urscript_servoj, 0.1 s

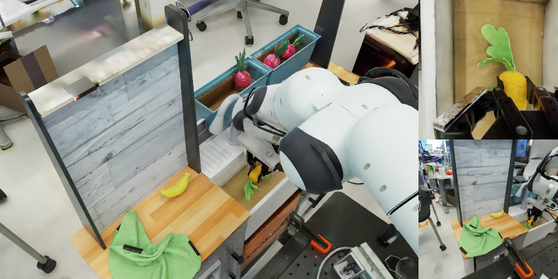R joints -14 81 -19 -69 52 134 26, 588 -268 -55, 4 28 -96, 100 7 6, 29. Camera 182 290 910, 48 -43 -76, -67 -74 0
servoj([-0.2430, 1.4110, -0.3316, -1.2103, 0.9053, 2.3354, 0.4588])
rq_move(169)

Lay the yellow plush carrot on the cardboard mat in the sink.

servoj([-0.2333, 1.4363, -0.3490, -1.1905, 0.8621, 2.3069, 0.5315])
rq_move(255)
